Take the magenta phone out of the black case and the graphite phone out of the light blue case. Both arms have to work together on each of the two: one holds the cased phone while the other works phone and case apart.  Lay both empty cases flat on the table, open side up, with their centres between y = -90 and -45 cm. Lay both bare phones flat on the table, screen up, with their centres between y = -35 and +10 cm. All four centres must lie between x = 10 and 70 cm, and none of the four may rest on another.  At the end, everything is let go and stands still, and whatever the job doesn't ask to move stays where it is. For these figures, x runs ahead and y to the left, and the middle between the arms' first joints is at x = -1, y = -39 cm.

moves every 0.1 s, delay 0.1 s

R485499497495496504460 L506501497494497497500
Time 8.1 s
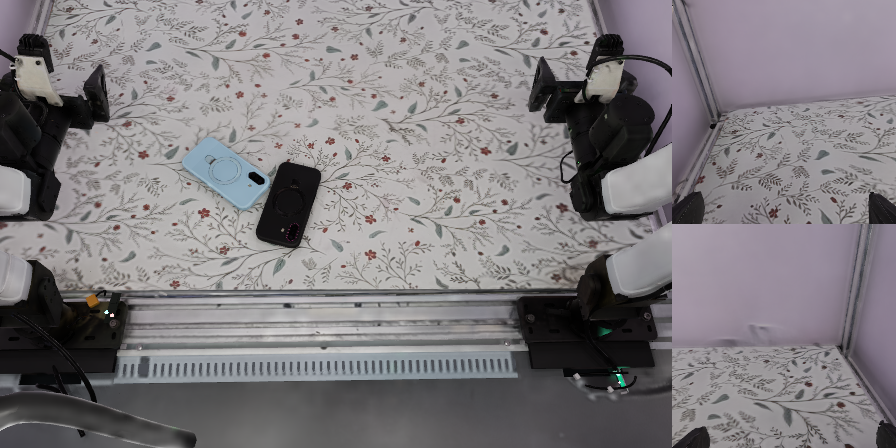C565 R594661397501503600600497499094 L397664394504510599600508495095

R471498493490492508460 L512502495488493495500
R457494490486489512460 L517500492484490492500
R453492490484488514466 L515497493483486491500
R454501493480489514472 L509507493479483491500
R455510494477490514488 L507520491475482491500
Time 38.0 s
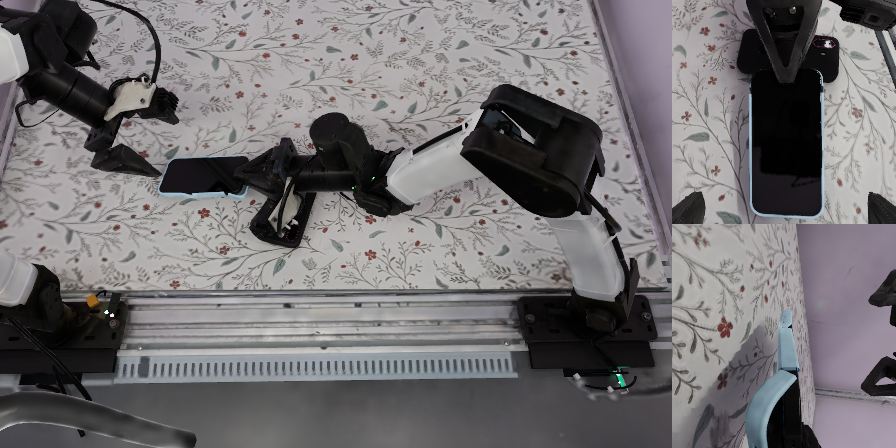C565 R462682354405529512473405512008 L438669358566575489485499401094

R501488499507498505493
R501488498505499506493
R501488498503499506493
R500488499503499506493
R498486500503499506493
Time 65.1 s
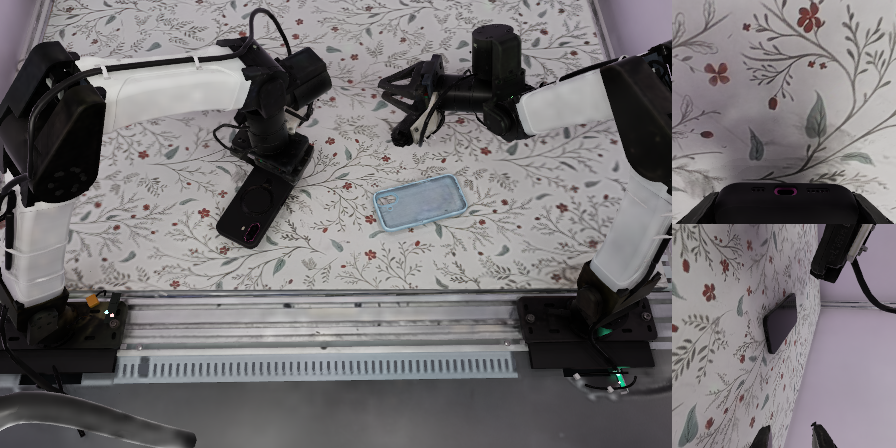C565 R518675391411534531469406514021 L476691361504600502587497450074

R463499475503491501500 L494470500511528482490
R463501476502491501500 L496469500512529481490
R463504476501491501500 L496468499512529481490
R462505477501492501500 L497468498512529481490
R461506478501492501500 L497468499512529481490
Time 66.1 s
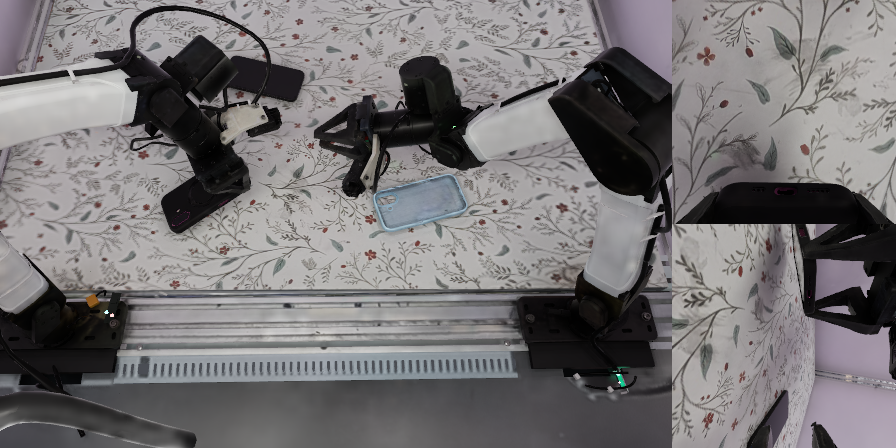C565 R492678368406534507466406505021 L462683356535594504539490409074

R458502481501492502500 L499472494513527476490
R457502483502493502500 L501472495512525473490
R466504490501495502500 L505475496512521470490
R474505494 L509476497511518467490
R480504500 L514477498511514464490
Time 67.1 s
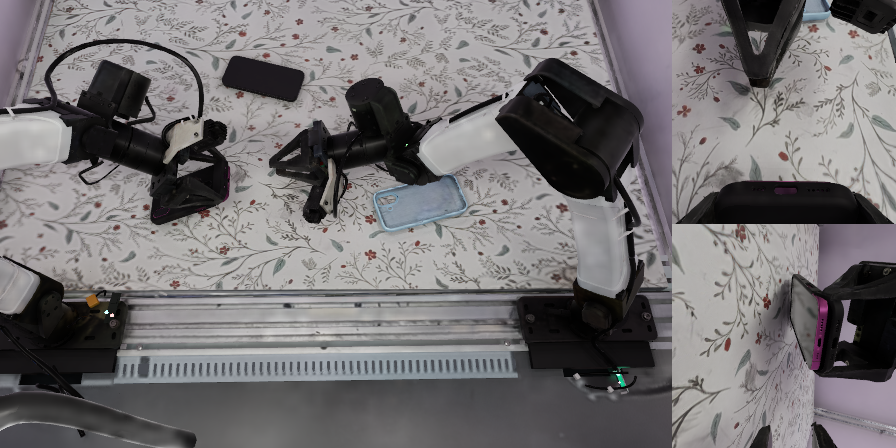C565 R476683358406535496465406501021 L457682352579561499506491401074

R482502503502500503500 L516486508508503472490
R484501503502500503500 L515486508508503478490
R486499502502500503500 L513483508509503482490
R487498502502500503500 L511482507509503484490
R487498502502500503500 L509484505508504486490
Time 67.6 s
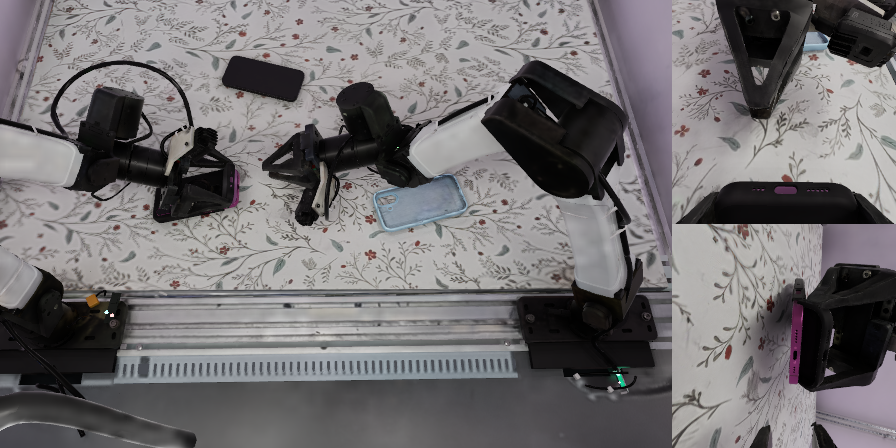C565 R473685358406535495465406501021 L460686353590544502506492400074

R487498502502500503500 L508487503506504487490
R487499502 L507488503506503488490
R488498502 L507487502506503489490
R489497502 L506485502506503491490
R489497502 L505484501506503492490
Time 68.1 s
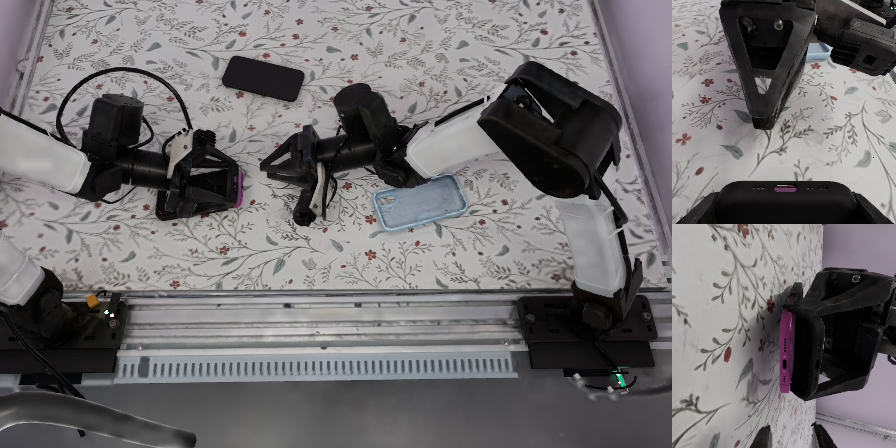C565 R472686358406535495465406501021 L461687354592538503506494400074

R489497502 L505484501505504493490
R489497502 L504485500505504493490
R491497501 L504485499504504494490
R495498500 L504486499504503494490
R498498501 L503489499503502496490
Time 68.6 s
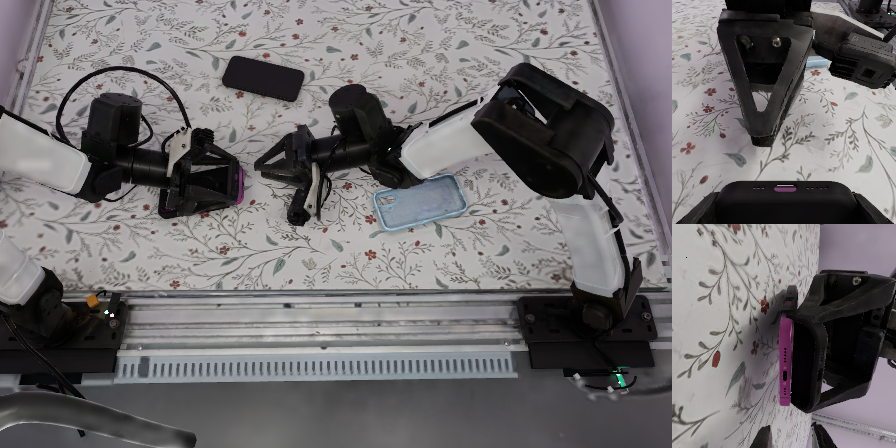C565 R470685358406533496467406500021 L461686354594535503504496400074

L502492500502501497490
L501496499
L500497500
L500499499
hold
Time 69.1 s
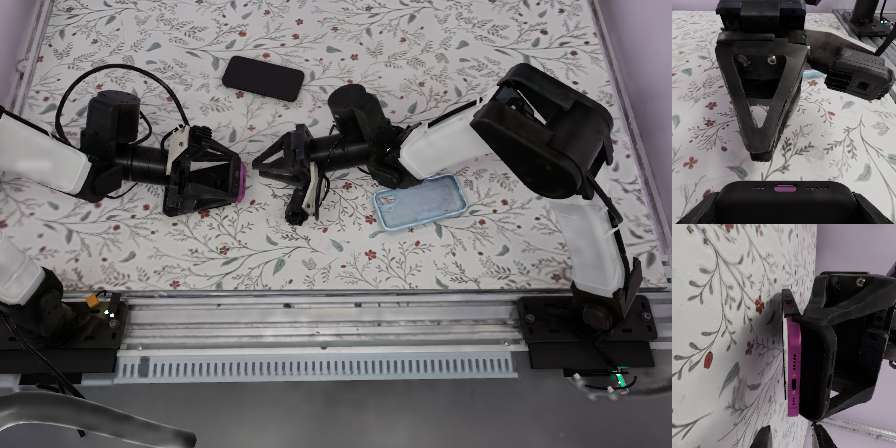C565 R469684359405532496468405499021 L462683354595531502502499400074

hold
hold
hold
hold
hold
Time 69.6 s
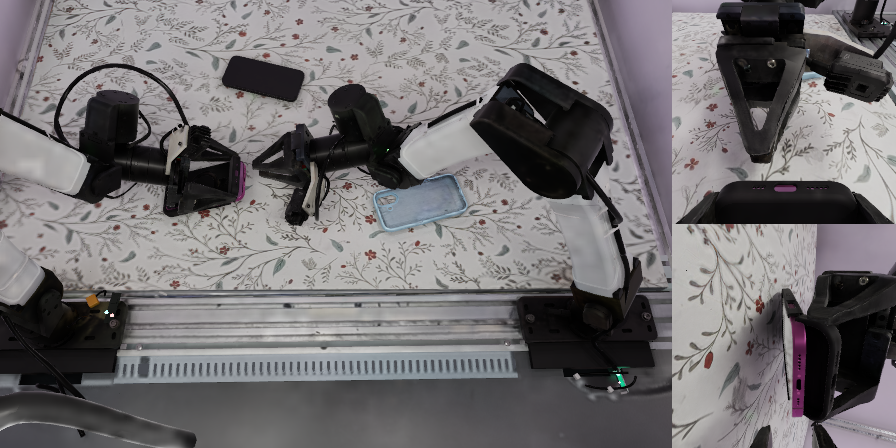C565 R469685359405532496468405499021 L462683354595531502502499400074

R499501500
R497501501
R495502501
R494502502
R494503501
R494503500
R496503499
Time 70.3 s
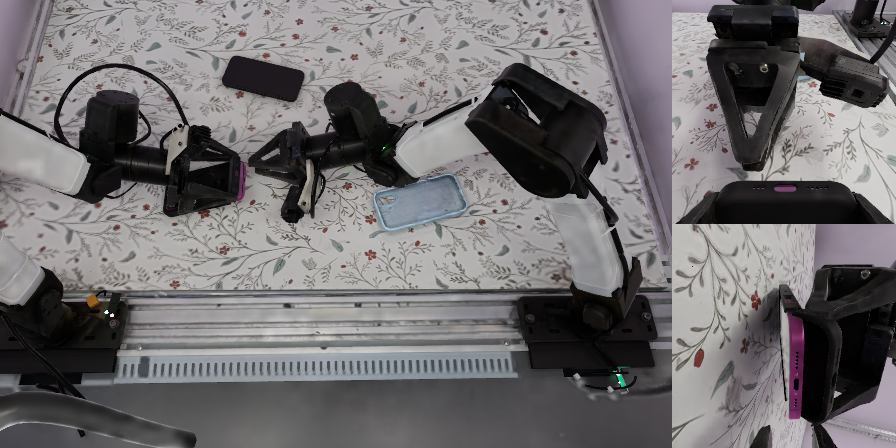C565 R467684360405531496469405499021 L462683354595531502502499400074

R498503497
R499504497498500497500
R500504497498500497500
R500504497498500498500
R500503497
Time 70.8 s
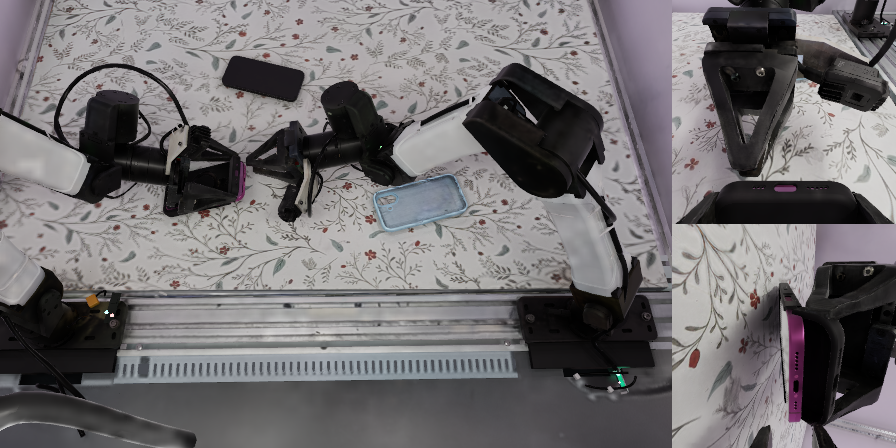C565 R467685360405532496468405499021 L462683354595531502502499400074

R500501498
hold
hold
hold
hold
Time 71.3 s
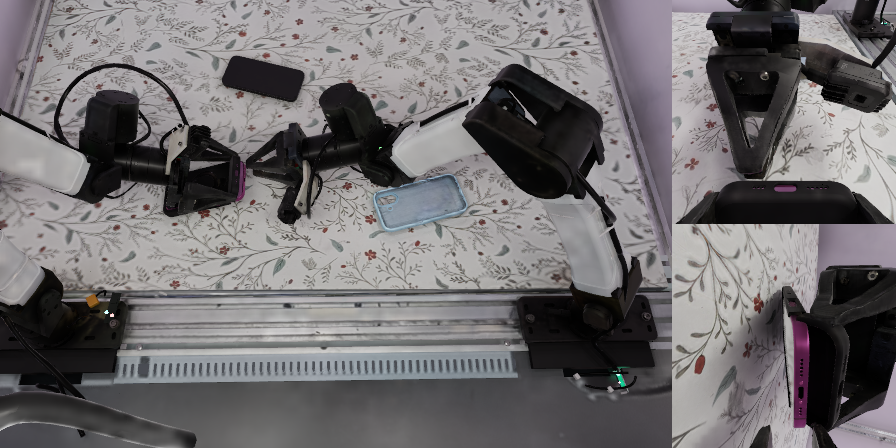C565 R466685360406533496467406500021 L462683354595531502503499400074

hold
R497500494501499500500
R495499488501498500500
R493500483500496500500
R492499482500496500500
R495499487500497500500
R497499492
R498499494
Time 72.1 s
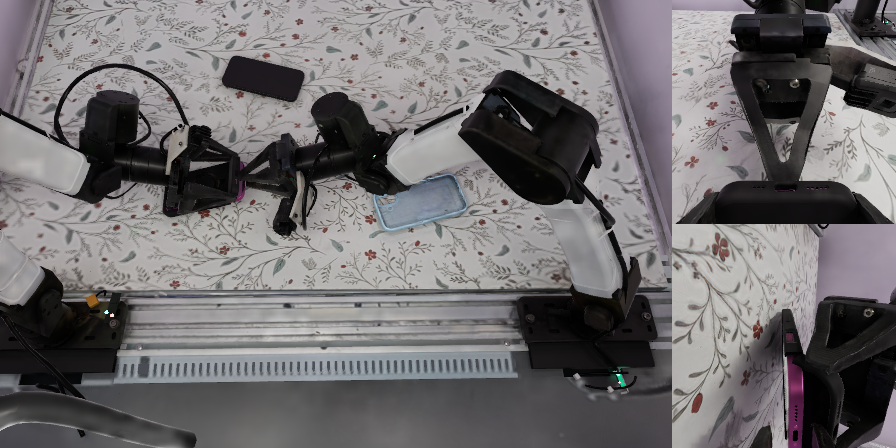C565 R464686354406533492467406499021 L462683354595532502503499400074

R498501499
R497502501500502500500
R496503505501504500500
R495505507501505500500
R495504506501504501500
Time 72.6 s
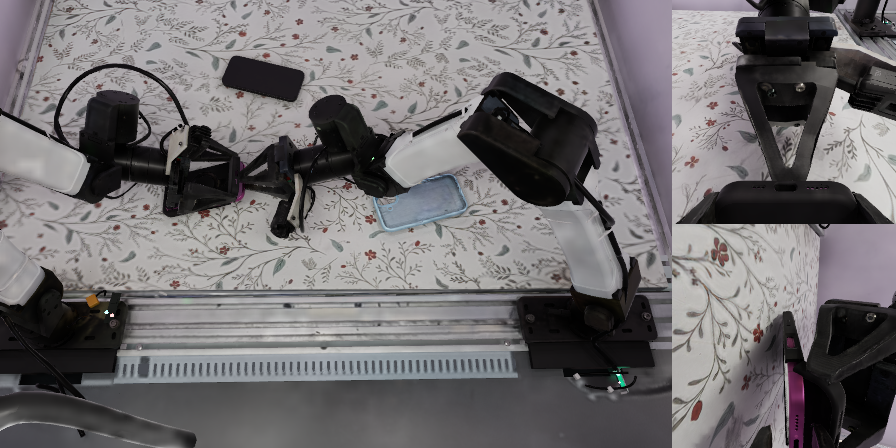C565 R463686354406534494466406499021 L462683354595532502503499400074

R496501504
R497498504
R497497503
R497497503
R497497503
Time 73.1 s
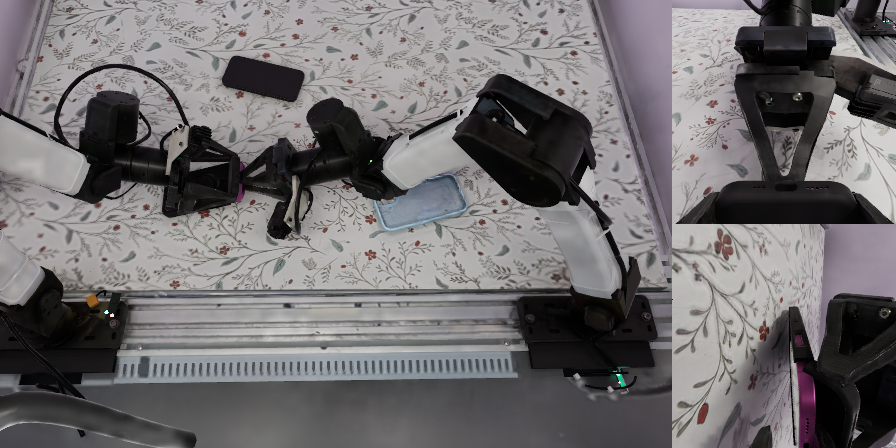C565 R463688354406535496465406501021 L462683354595532503503498400074

R497497502
R498497502
R499497501
R499497500
R499498500
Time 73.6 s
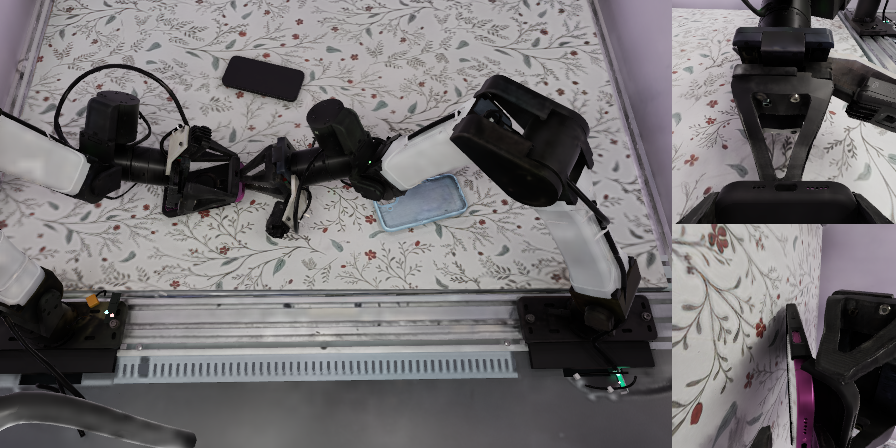C565 R462688355406533497467406500021 L462683354595532503503498400074

hold
hold
hold
hold
hold
R500498499499499499479
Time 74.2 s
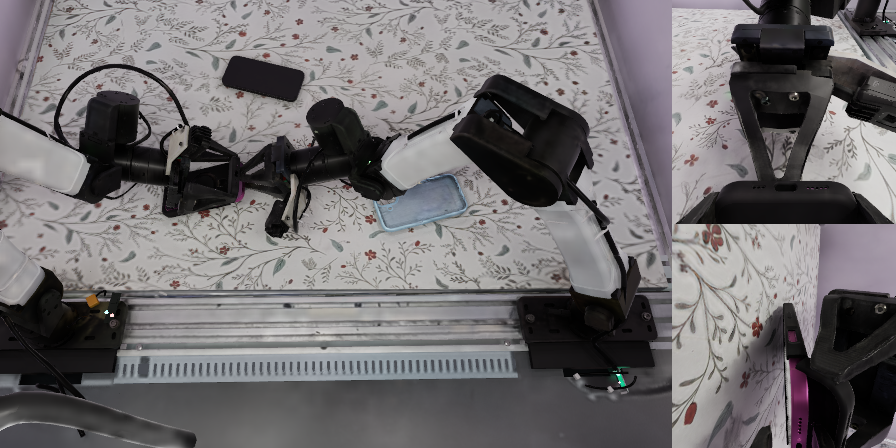C565 R462687355406533497467405499021 L462683354595532503503498400074

R499496499499499499479
R499497499499499499490
R500498499500500499493
R500497499500500499493
R500497499500500500493
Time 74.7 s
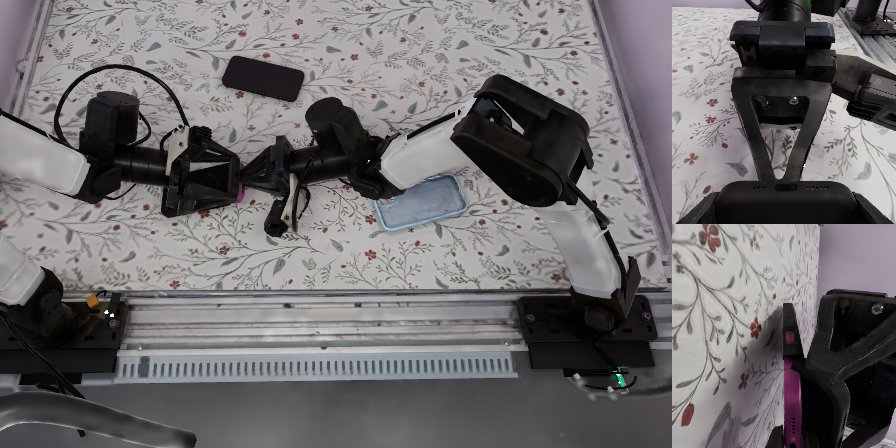C565 R462687355406533497467406500008 L462684354595532503504498400074

R500497499
R500497499
R500497500
R500497500
R500497500
R500498499
R500498499
R500498500
R501498500
R500498499
R500498500
R500498500
R500498500
R500498500
R500498500
R500498500
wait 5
L500499501500501500521
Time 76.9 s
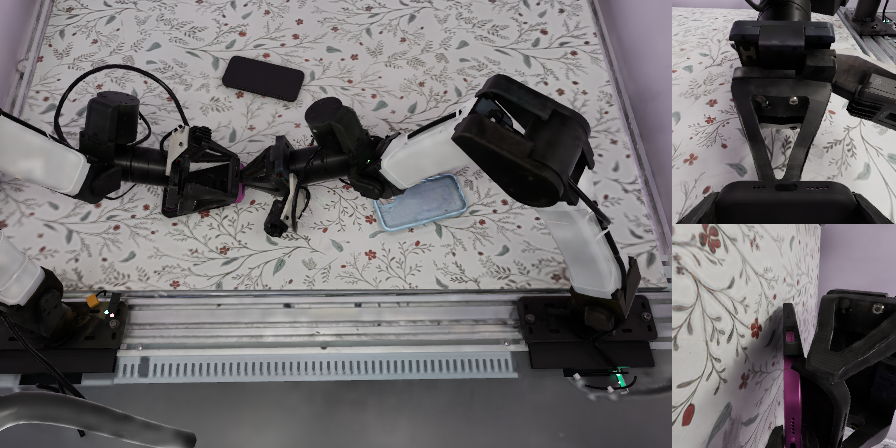C565 R462687355406533497467406500008 L462684354595532503503498400074

L500499501500501500521
L500499501500500500518
L498505502500498503500
L497509501499497504500
L497509501499497504500
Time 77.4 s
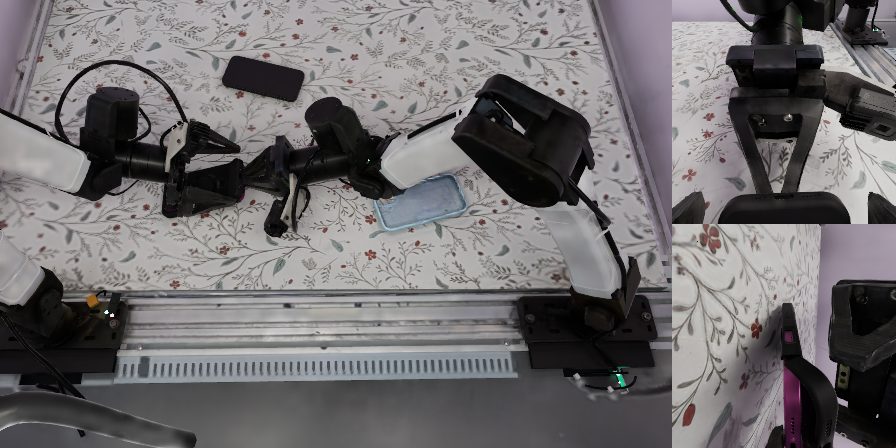C565 R462687355406533497467406500008 L463681354596529499500500400094

R507484502500502501493 L491496502499497504500
R514468503501504502493 L486483501498497504500
R528469507501508503493 L486473505499499506500
R539472510502512506493 L489468510501502508500
R537482513502513507493 L493479508499504510500
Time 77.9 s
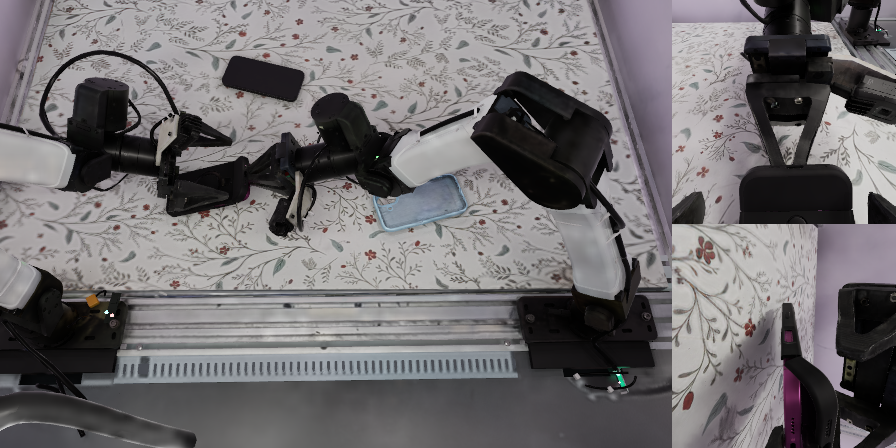C565 R466682353406535498465406501008 L460674355595531502501503400094

R540491520502516508493 L497495505495506514500
R541491524503518509493 L499505503494508518500
R538486521504517510493 L501507505495507518500
R538478522505517512493 L504511506496508520500
R535472522507516514493 L505515502495509520500
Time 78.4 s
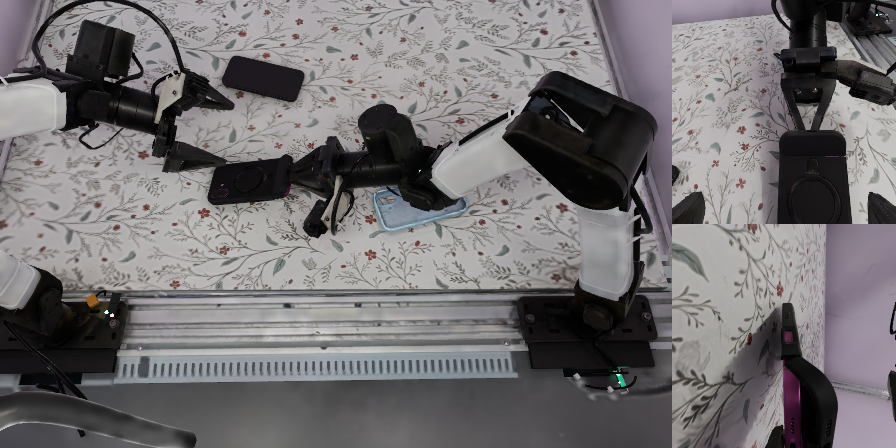C565 R482685356408536513465407509008 L462666363591542497493507400094

R535473521507516514493 L506515502496509520500
R524476518506512512493 L501514499496506515500
R513478514495511514493 L501514499496507516500
R504478511486510516493 L502512501497507517500
R503480508480510517493 L507509506498508518500
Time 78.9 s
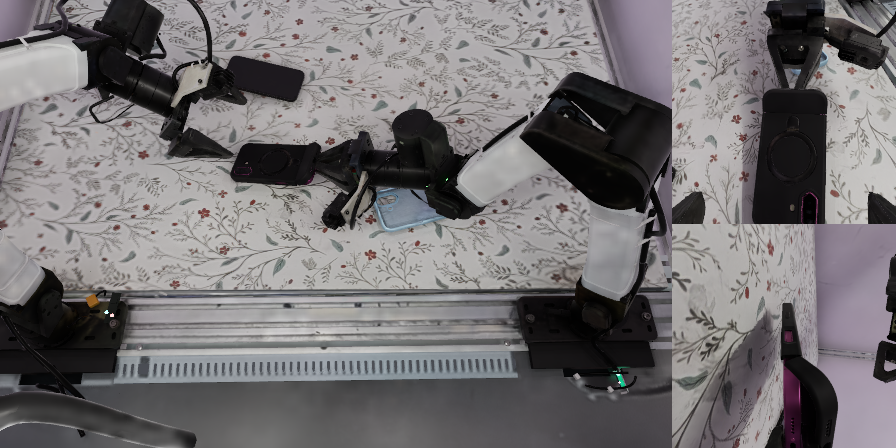C565 R491683361408530525472405514008 L465667366582556488483505402094

R503483507485509514493 L503510501498506514500
R504484507483509514493 L499511498496505514500
R504484507482509514493 L497512498496504513500
R504485506479509515493 L499510501497505512500
R504485506479509515493 L501509500497505512500
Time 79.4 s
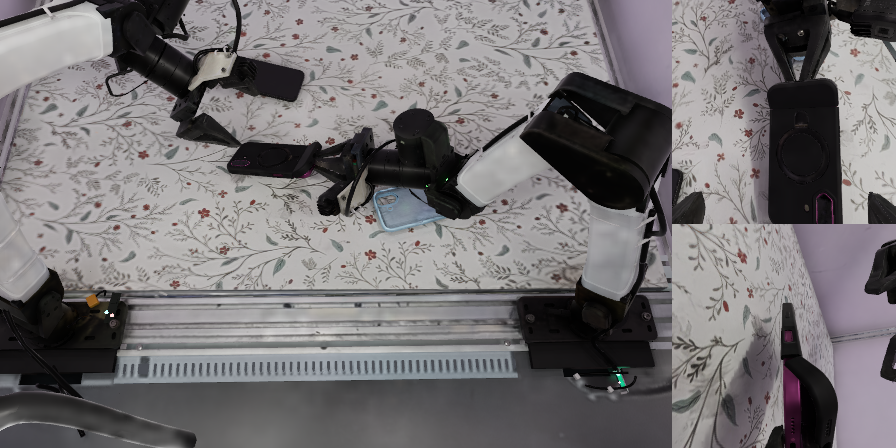C565 R491682361408529526482410539008 L468667370573566484475504403094

R504485506478509515493 L500509499497505512500
R504485506478509515493 L500509499497505512500
R504485507484508513493 L498509497497504510500
R504485506469512518493 L496509495496502508500
R504485506453516524493 L495509494496501506500
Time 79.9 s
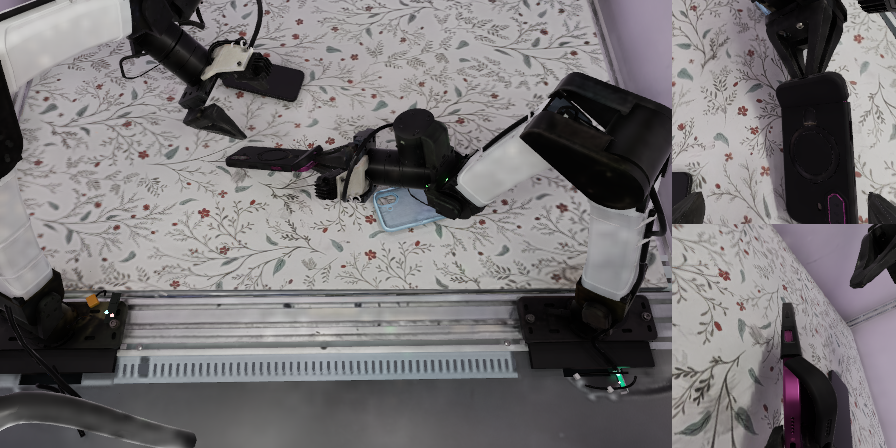C565 R491682361408529526494424564008 L470667373566572481469503405094

R504485507438520529493 L495508494496501505500
R504485507430522532493 L497507495496501504500
R504485507426523533493 L497507496497500504500
R504485507425523534493 L498506496497500504500
R504485507424523534493 L498504497498500503500
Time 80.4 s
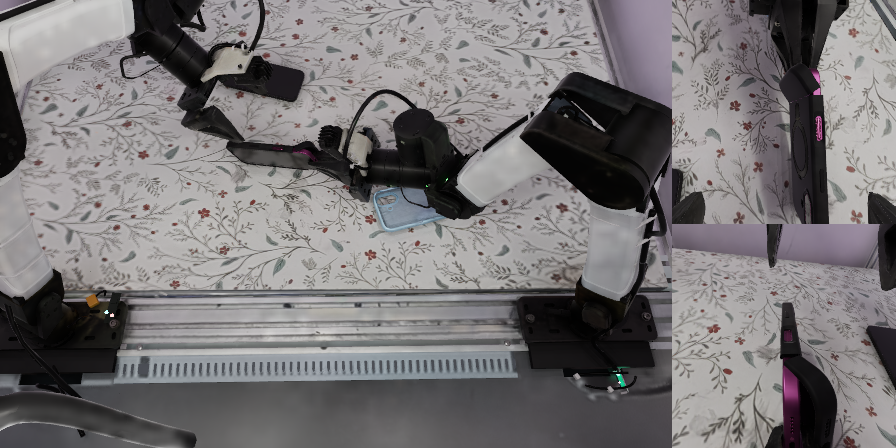C565 R491681361408529526524490597008 L469668372564574479469500405094

R504485506423523534493 L499502498
R504485506423524534493
R504486506423524534493
R504486506429522532493
R504486507436520530493
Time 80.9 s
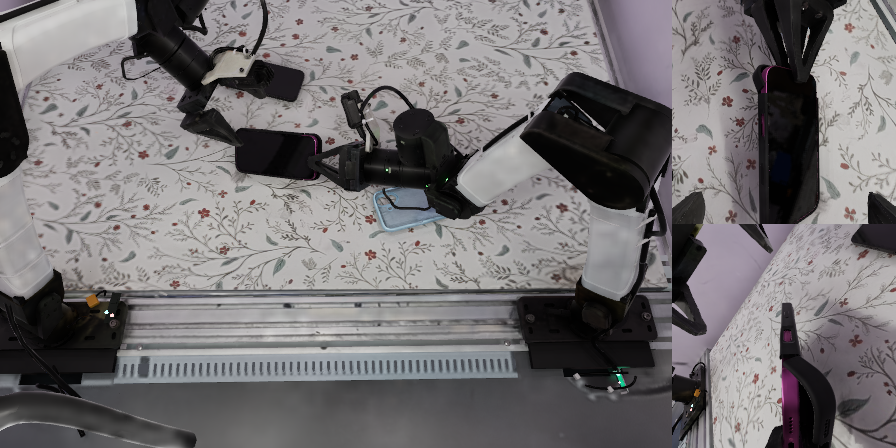C565 R491681361408529526539576552008 L469669371562575478468498405094

R504486506450517525493
R504486506462514521493
R504486506477510515493
R504486506489507512493
R504485506497505509493
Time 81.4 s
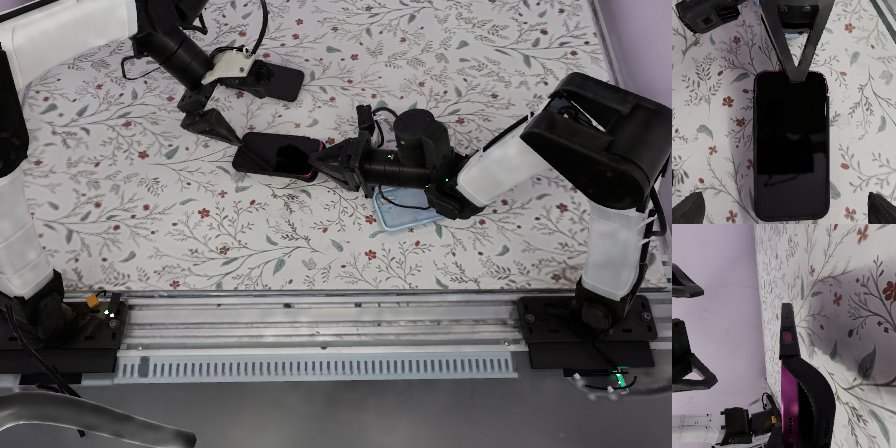C565 R491682361408530526529596494008 L469669371562575478468498405094

R504485506501504507493
R503485506503503507493
R503485507504503506493
R503485506505502506493
R502486506505502505493
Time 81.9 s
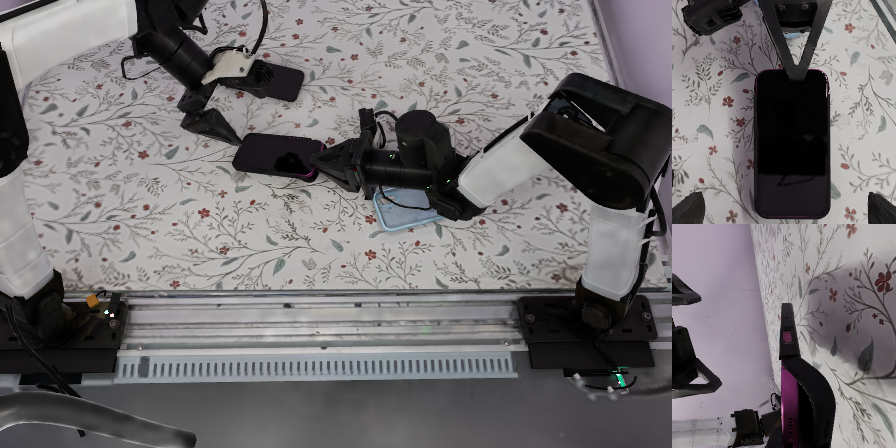C565 R491681361408529527526596489008 L469669371562575478468498405094

R501487505504501505493
R499490503503501503493
R499494501
hold
hold
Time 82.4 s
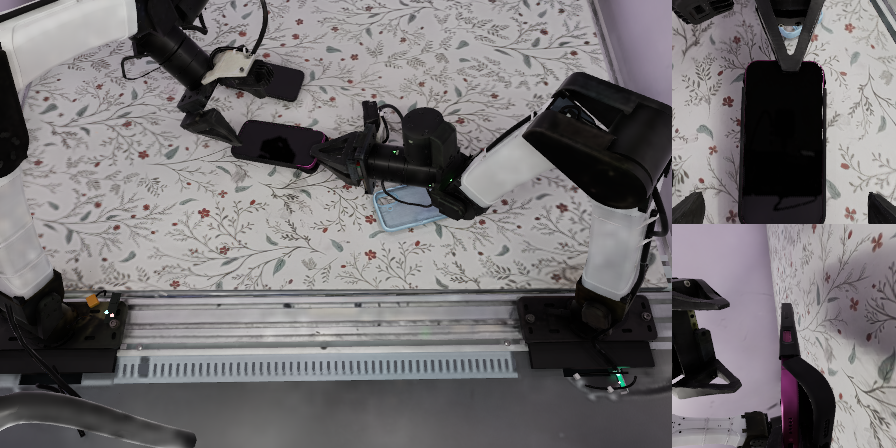C565 R492677363407523529522597492008 L469669371562575478468498405094

R499503499
R499503499
R499503499
R499503499
R499503499
R499503499
R500503500
R500503500
R500503500
R500503499
R500503500
R500502500
R500502500 L504511500
L507522500500501499500
L507522499
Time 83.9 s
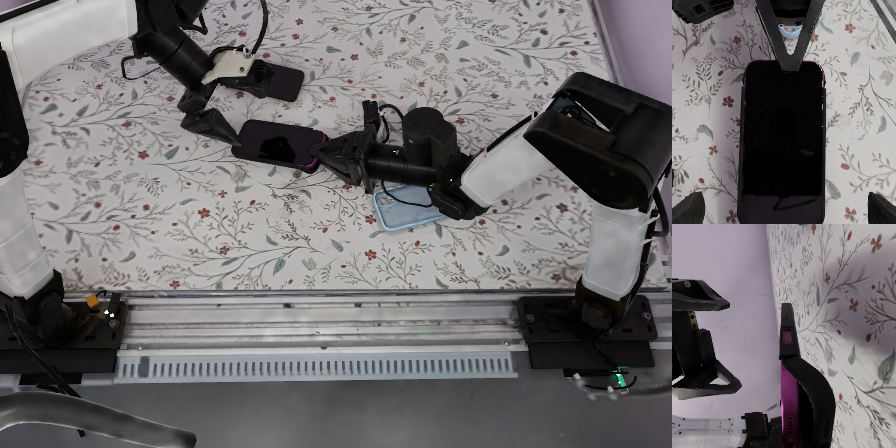C565 R492678363407523529522597492008 L469669372562575478468498405094

L508529497
L508527497
L509524497
L509522497
L508519497
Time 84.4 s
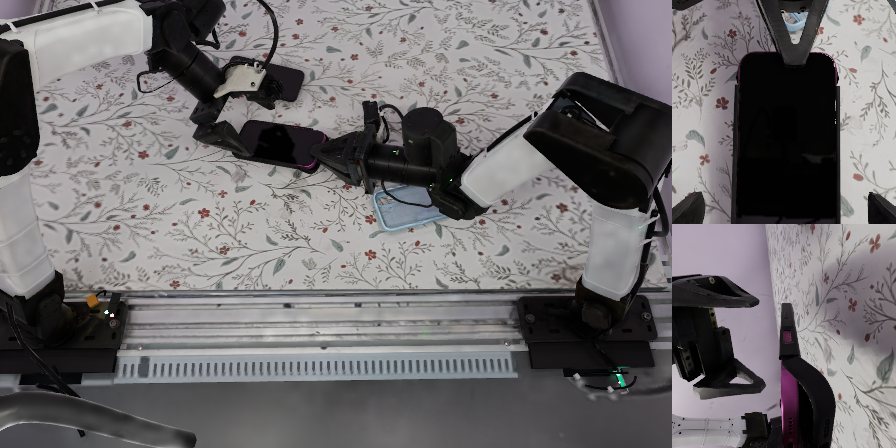C565 R492678363407524529522597491008 L472677371562575477467498405094

L507517496
L505514497
L504514496
L504514496
L504515495
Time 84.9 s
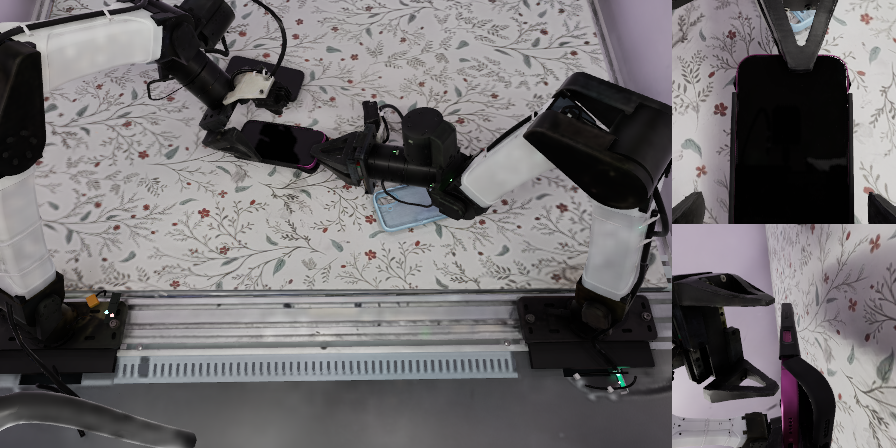C565 R492678363407524529522597491008 L475679371563574478468499405094

L505516494
L503514495
L501512496
L499510498
L498510498
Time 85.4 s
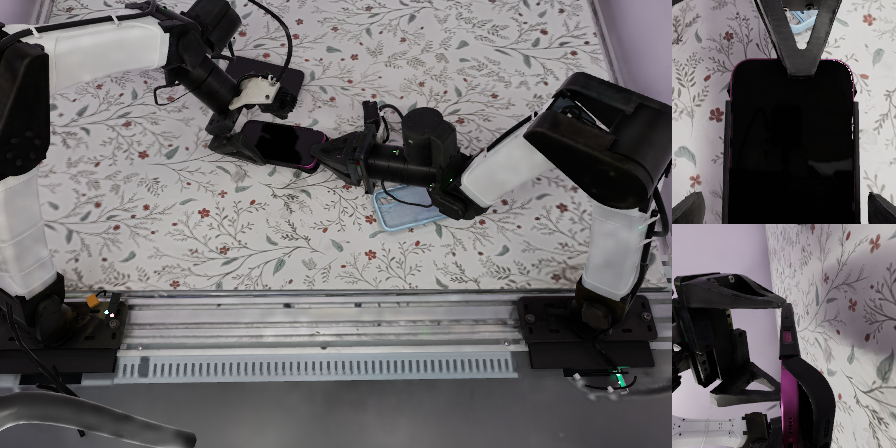C565 R492678363407524529522597492008 L477681370563574478467499405094

L498510497
L498509497
L499505498
hold
hold
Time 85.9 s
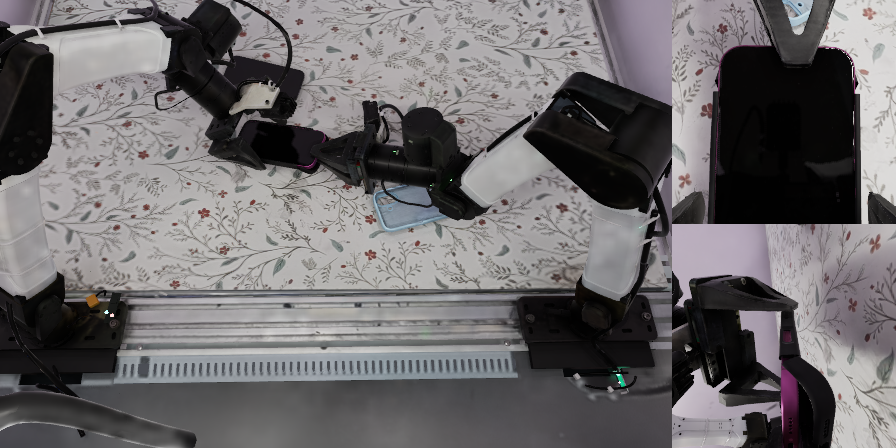C565 R492678363407524529522597492008 L476684369563574477468498405094

hold
hold
hold
L499500500501501501467
L499500500501501501467
L500500500500501501478
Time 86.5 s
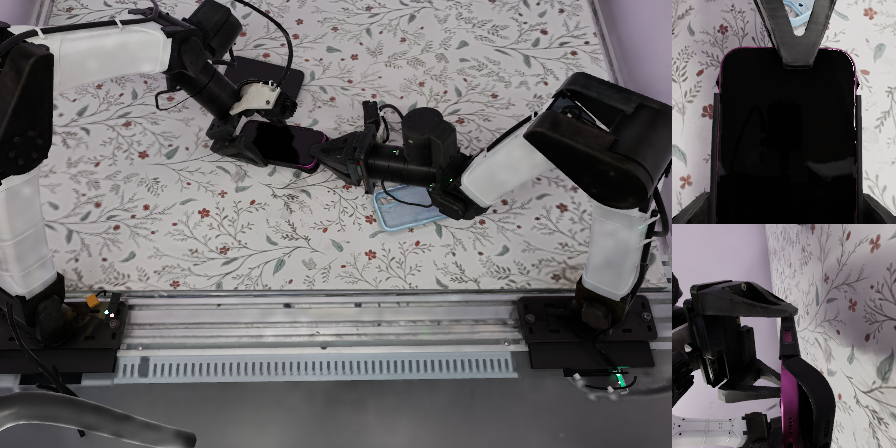C565 R492678363407524529522597492008 L476684369563574477468498405079

L500499500500501500486
L500500500500501500486
L500500500500501500486
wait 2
R499496501499500498493 L500500501501500502490
R498493501498500495493 L500501501502500504490
R498493501499500495493 L500501500502500504490
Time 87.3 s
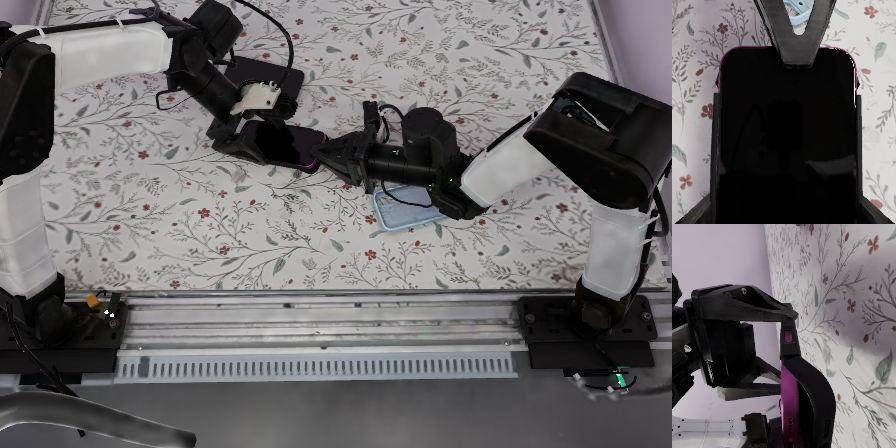C565 R492678363408524530523597491008 L476684370562575477467498406075

R498491501498500493493 L501501500502500504490
R499491500497500493493 L501502499502500504490
R499490501497500493493 L501500499501500503490
R499489501497500493493 L501499499501500503490
R499490500497500492493 L502499499501499504490
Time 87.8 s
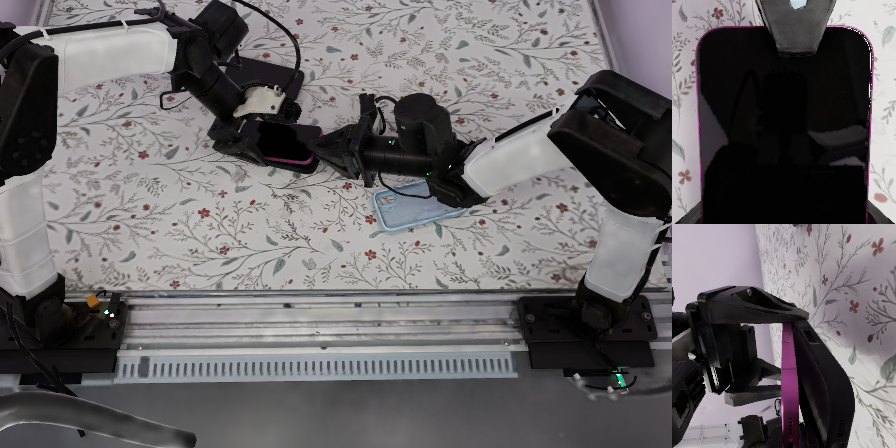C565 R491675364409531529529595490008 L476686370557579479467499406075

R499492500497500493493 L502499499501499503490
R500495499498501494493 L502498499
R501497499499501496493 L502497499
R501498498 L503496499
R502498499 L503496499
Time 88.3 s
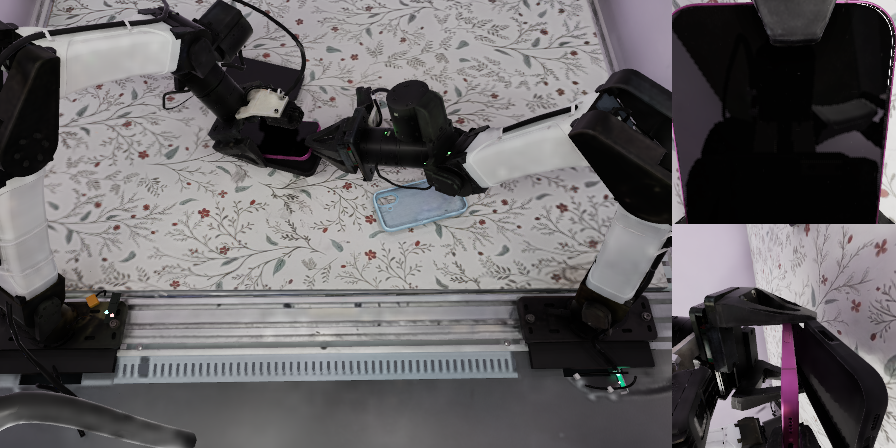C565 R490673365411536528534593488008 L476686370554582480466500406075

R502498499 L503496499
R502497499 L503496499
R501498500 L502496500
R500498501 L501496501
L501496501
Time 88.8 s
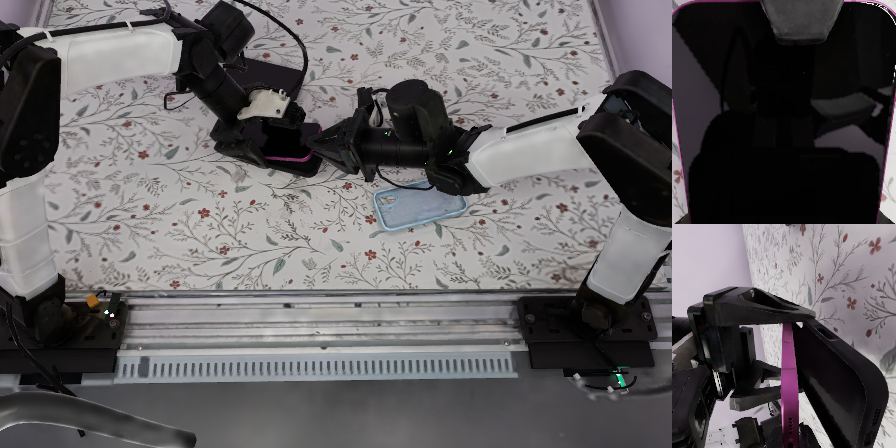C565 R491673364412539528536592487008 L476686369554582480467499406075

L501497501
L501497500
L501497500
L501497500
L501497499
L501497499
L501498499
L501498499
L501498499
L500498499
L500498499
L500498499
L501498499
L501498499
L501498499
L501498499
R511492496 L496498501
R521485492 L492499503
R532479487501500502493 L490500504
R541479483501500503493 L486502506
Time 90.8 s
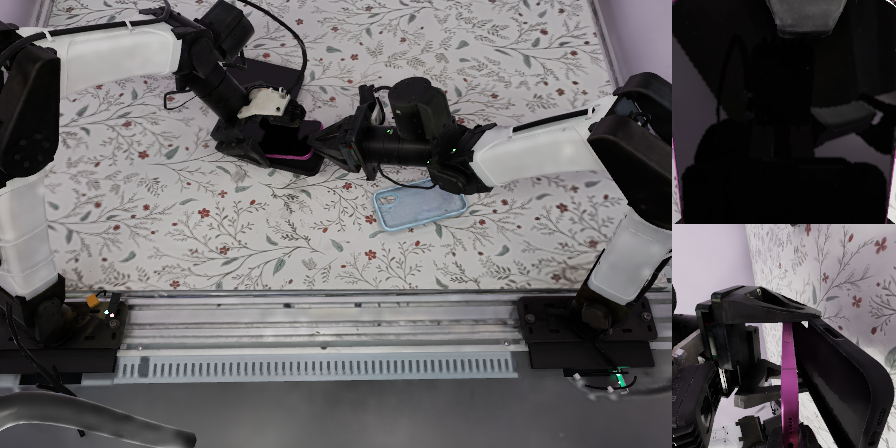C565 R492669363411536529535593489008 L477685369556580478467498406075

R546490480498499501493 L485504510502500503490
R545498479497499499493 L484505511502499504490
R543500476497499499493 L488506514502498505490
R541502473496499499493 L492507519503498505490
R522515469495499498493 L503508526503496506490
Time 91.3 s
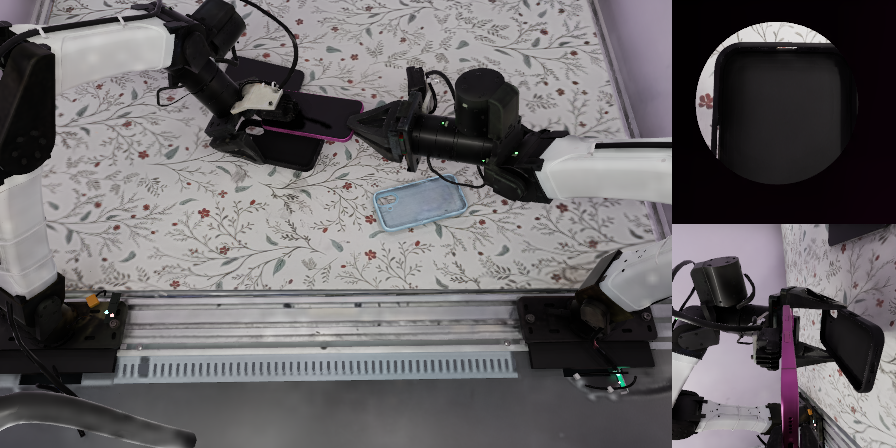C565 R507654360410526535525597494008 L475684370558579478467498406075

R502526469494499497493 L511513531502494507490
R483540471492501496493 L518520534500492509490
R472546472492502496493 L522526532499490511490
R470548477493505497493 L525523530499488512490
R471546482495507497493 L528520526499488513490
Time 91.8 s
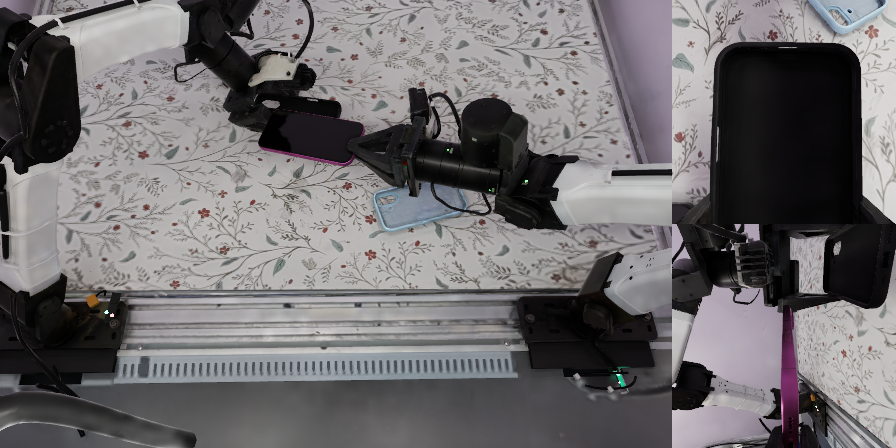C565 R504655349409525533524597494008 L483680382561578483472501404075

R473542486496509499493 L530517521500487513490
R473538487497509500493 L529518517500486513490
R472535488498509501493 L528522510499486514490
R470530489499509503493 L529523507500485514490
R471525492500508504493 L530526503500485514490
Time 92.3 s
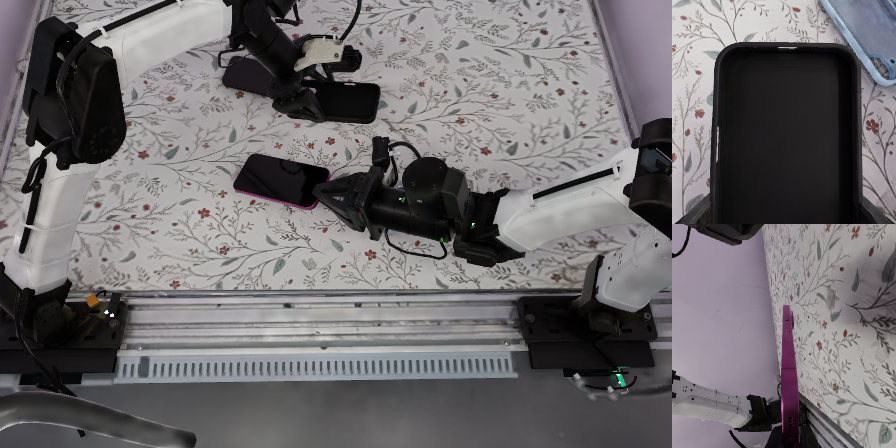C565 R492671340413530538529595490008 L500677386560579488481499402075

R475525494500507505493 L530530499501485514490
R482529497499507504493 L529533497501485514490
R486534497499506503493 L529536497502484513490
R493526498499504502493 L517534503503486512490
R497528498499503501493 L512537506504487511490
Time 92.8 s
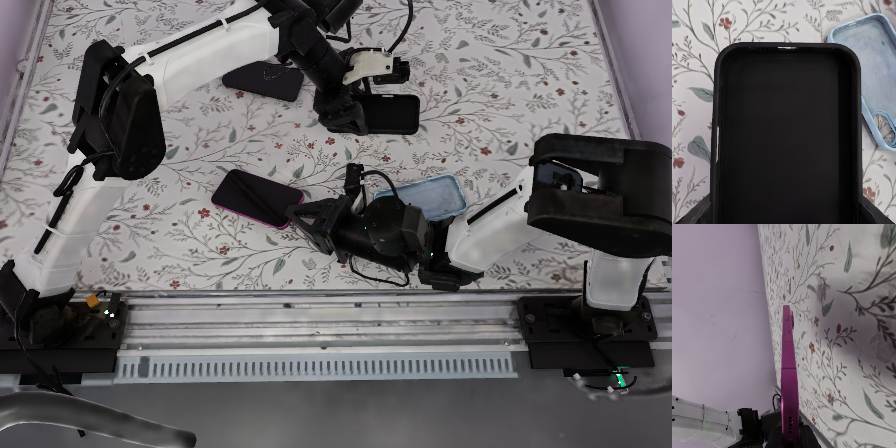C565 R483680337414527544525596490008 L515680380556582490490495401075

R500526499 L511537510505488510490
R501530500 L512537513506488509490
R502529498 L510534515507490507490
R503521497 L504534516507491507490
R502511496 L502533516508493505490
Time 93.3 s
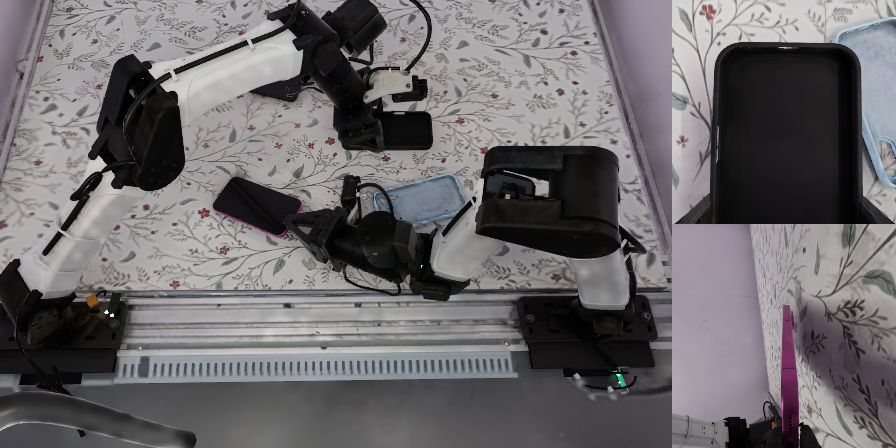C565 R482688338415526546524596490008 L521686377552585491497492400075

R502508496 L500534518508494505490
R502511496 L497537518507494506490
R503513496498499498493 L498533517508495505490
R503513497498499498493 L498534517508495505490
R503509498 L496537516507495506490
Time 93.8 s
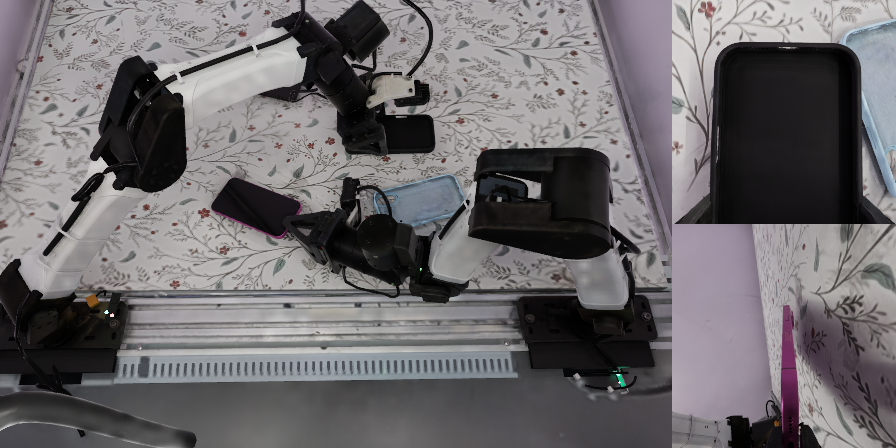C565 R482688337415525546522597489008 L522689377553585493498492400075

R503505499 L497533516507495506490
R502503499 L498530517508495505490
R502503499 L497530516507495506490
R502504499 L496530515507495506490
R503504499 L496528515507495506490
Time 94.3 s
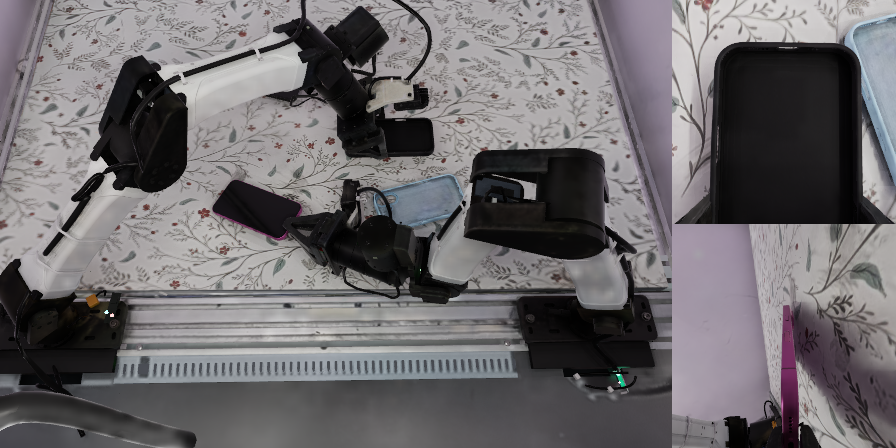C565 R482689337415525546522597488008 L522691377553584493499493400075

R503504499 L496528515507495506490
R503503499 L495527515507495507490
R501503500 L495525513506496506490
R501502500 L495520510505497506490
R501502500 L496510508504498504490
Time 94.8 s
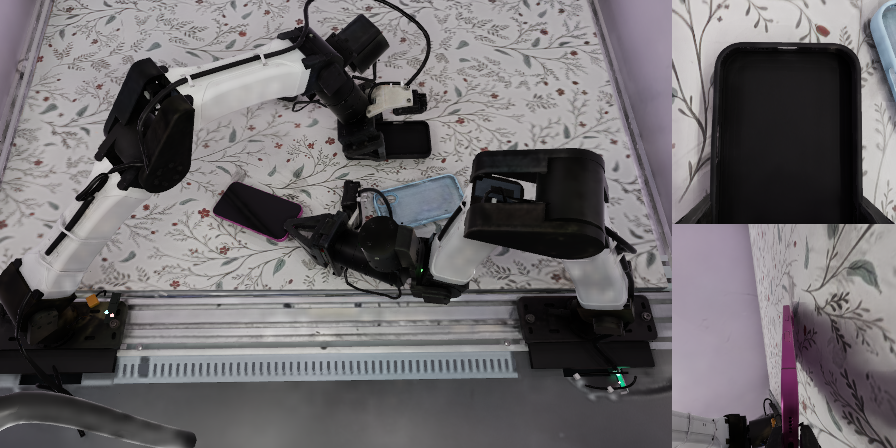C565 R482690337414525545522597488008 L521697379550586496501495400075

R501502499 L499500506504498502490
R501502500 L500498504
R501502500 L500497502
R501502500 L500497501
R501502499 L501497500
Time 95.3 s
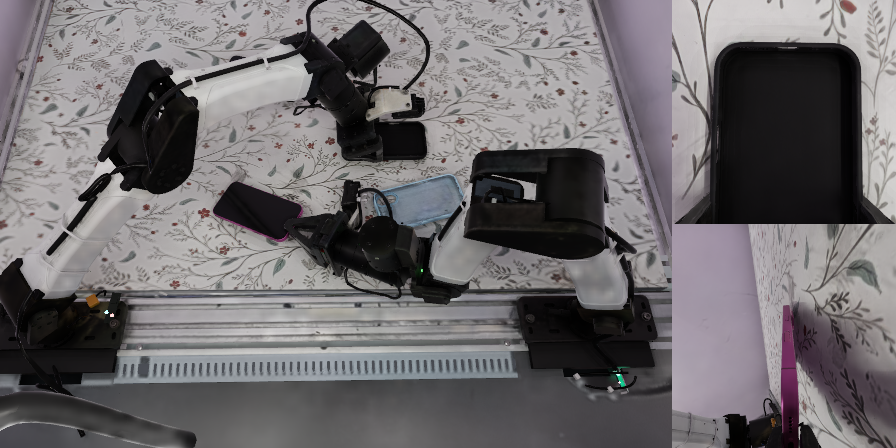C565 R482690337414525545522597488008 L520699381547588501503499400075

R501502500 L501497500
R501502500 L501497499
R500502500 L501497499
R500502500 L501497500
R500502500 L501497500
R500502500 L501497500
L501497499
R500502500 L501497500
L500498499
L500498499
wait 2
R500502500500500499540 L500499499499501500521
R500502500500500499540 L500499499499501500521
